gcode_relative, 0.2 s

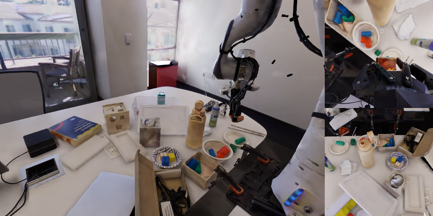R 364 -272 191, -6 5 -100, 66 -74 -8, 67. Camera 36 535 641, 66 -59 -46, -66 -75 4

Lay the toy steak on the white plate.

G91 G1 X2.4 Y-14.5 Z-14.0 A-0.5 B-0.7 C-0.2 S26.4
